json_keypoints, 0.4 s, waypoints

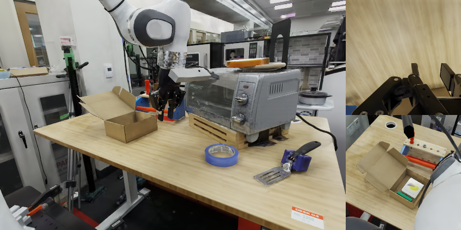R 488 -91 120, -2 20 -98, -94 32 8, 33. Camera -27 -453 320, 80 52 -30, 52 -85 -6
{"arm": {"points": [489.7, -114.8, 237.6, 513.0, -99.7, 117.9, 462.7, -82.7, 122.1]}}

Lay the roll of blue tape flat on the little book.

{"arm": {"points": [461.3, -239.9, 235.3, 487.3, -247.8, 115.0, 434.1, -226.5, 115.7]}}
